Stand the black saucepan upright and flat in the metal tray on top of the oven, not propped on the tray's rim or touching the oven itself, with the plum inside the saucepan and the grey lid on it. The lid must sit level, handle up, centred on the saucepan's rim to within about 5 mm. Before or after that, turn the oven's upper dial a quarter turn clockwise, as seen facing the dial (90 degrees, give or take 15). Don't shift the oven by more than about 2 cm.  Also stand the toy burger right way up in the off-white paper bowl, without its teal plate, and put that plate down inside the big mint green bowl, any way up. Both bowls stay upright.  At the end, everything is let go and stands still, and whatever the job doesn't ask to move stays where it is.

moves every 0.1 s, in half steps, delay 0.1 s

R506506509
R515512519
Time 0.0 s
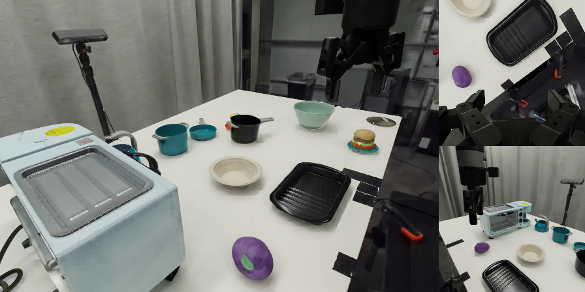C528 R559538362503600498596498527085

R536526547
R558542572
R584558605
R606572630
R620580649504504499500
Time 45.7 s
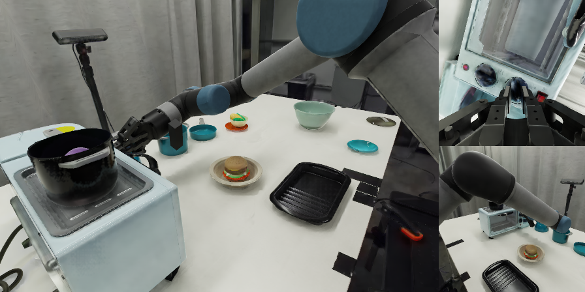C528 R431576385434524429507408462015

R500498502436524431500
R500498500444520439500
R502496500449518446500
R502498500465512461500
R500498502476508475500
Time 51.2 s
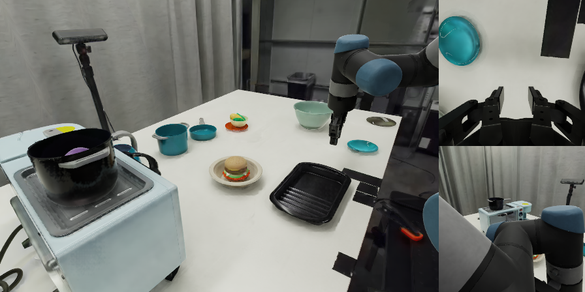C528 R594595435511598517446521419034

R658526536507498495500
R621522527
R578518517
R545512511
R524510504
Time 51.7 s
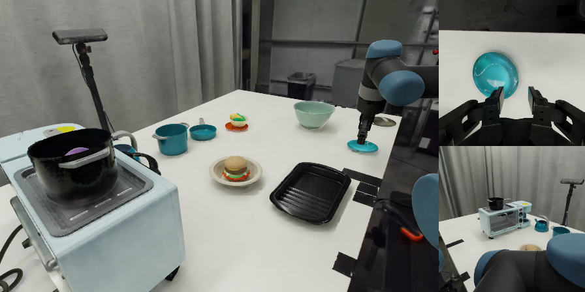C528 R617597441514596522448526419034

R510508502
R504508501
R500506500
R500506500
R498504500
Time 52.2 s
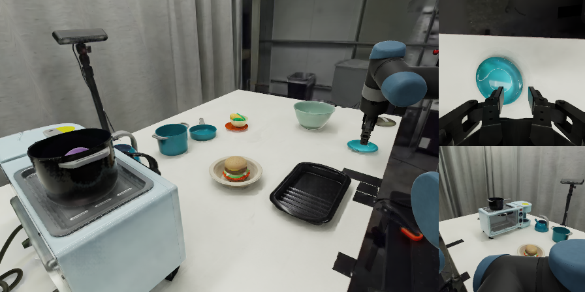C528 R619598441514597522448526419034

hold
hold
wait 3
R500510502
R502520502
R503542505
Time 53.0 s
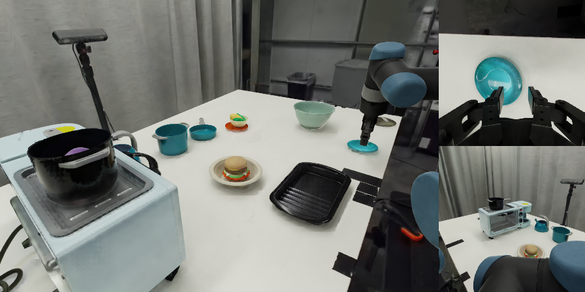C528 R619599441514597522448526419034

R505558507
R506560509
R510554512
R510542512
R508530510
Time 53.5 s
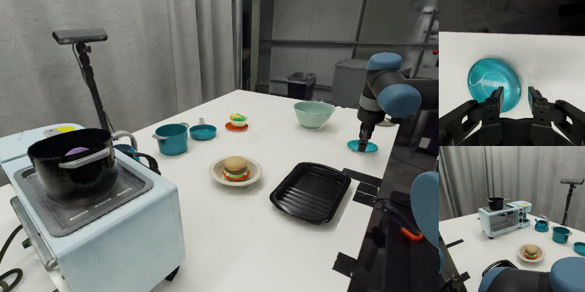C528 R620606442514597522447526419034

R507520507
R505514507
R505508507
R503504505
R503502505
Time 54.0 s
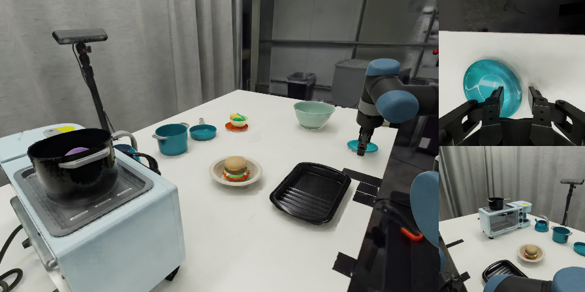C528 R620609443514597522447526419034

R503500505
R504498503
R504498503
R504498503
hold
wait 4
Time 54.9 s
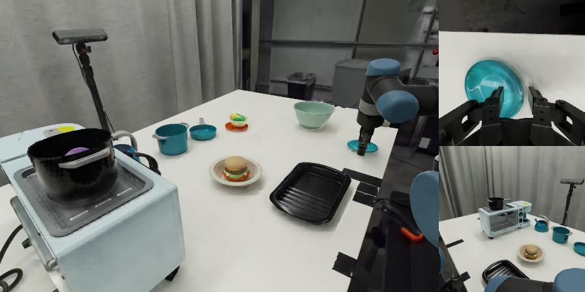C528 R621609444514597522448526419034

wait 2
R498500500500500500466
R498500500500500500466
R498500500500500500466
hold
R498500500500500500480
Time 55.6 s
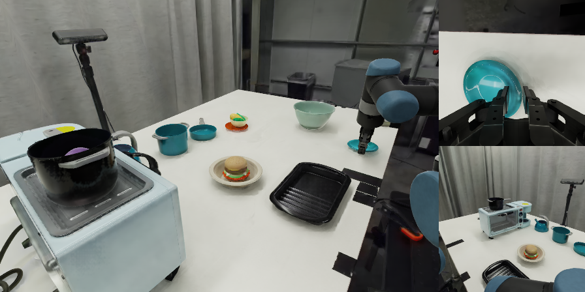C528 R621609444514597522448526419018

R498500500500500500483
R500500500500500500483
R500502500500500500483
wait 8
R500488498
R500476498
R491458492
R484442487
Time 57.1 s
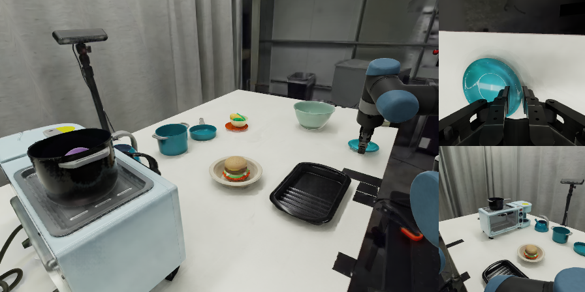C528 R621609444514597522448526419017

R463410479
R446380472
R425348478
R407324486
R399318518
